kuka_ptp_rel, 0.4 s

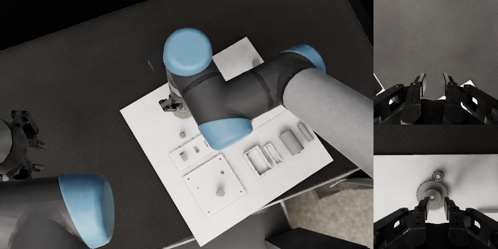R joints -171 -68 110 -132 -90 -3, 524 -28 55, 0 0 -100, 21 -98 0, 25. L joints -193 -93 111 -108 -90 -81, 469 280 224, 0 0 -100, 93 -37 0, 28. Camera 317 44 833, 19 -7 -98, -32 -95 0

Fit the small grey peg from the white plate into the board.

R: PTP_REL {A1 -1.80, A2 -1.89, A3 0.50, A4 1.61, A5 -0.01, A6 13.32}
R: GRIP(25.6)
L: GRIP(27.7)
